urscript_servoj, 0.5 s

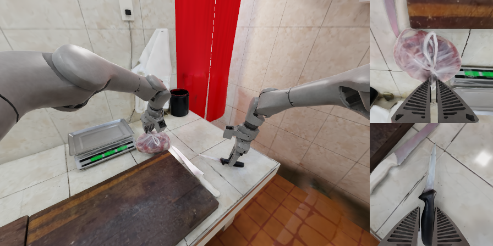R joints 52 -33 -135 -71 60 -28 45, 605 -214 50, 5 18 -98, 96 -28 0, 34. L joints -54 9 143 -53 -7 -5 -54, 757 238 141, 40 33 -85, -63 78 0, 14. Base. Camera 54 28 643, 84 0 -54, 0 -100 0
servoj([0.9102, -0.5773, -2.3530, -1.2377, 1.0494, -0.4953, 0.7933]) # right
rq_move(184) # right
servoj([-0.9409, 0.1601, 2.4945, -0.9238, -0.1149, -0.0912, -0.9378]) # left
rq_move(226) # left
set_base([0.000, 0.000, 0.0000])

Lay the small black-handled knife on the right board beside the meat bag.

servoj([0.9483, -0.5880, -2.3562, -1.2630, 1.0494, -0.5113, 0.8090]) # right
rq_move(255) # right
servoj([-0.9769, 0.1443, 2.4758, -0.9214, -0.1321, -0.1090, -0.9781]) # left
rq_move(255) # left
set_base([0.000, 0.000, -0.0002])
